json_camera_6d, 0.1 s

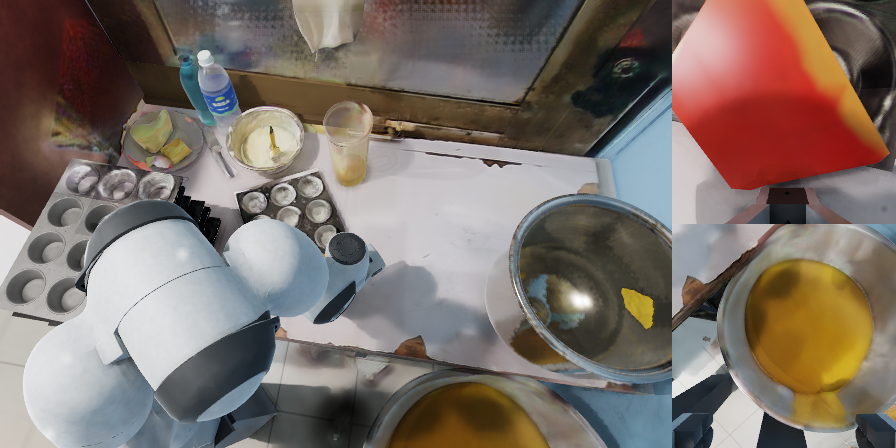R 205 428 518, 1 43 90, 63 70 -34, 78. L 24 163 952, 1 42 91, 85 -49 22, 0. Camera 966, 0 -42 -91
{"right": {"position": [0.205, 0.428, 0.518], "rotation": [0.779, -0.569, 0.264, 0.627, 0.700, -0.343], "gripper": 0.078}, "left": {"position": [0.024, 0.163, 0.952], "rotation": [-0.534, -0.763, 0.364, 0.845, -0.488, 0.216], "gripper": 0.000}}

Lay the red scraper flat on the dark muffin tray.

{"right": {"position": [0.205, 0.428, 0.518], "rotation": [0.779, -0.569, 0.264, 0.627, 0.700, -0.343], "gripper": 0.078}, "left": {"position": [0.020, 0.158, 0.954], "rotation": [-0.527, -0.772, 0.357, 0.850, -0.478, 0.221], "gripper": 0.000}}
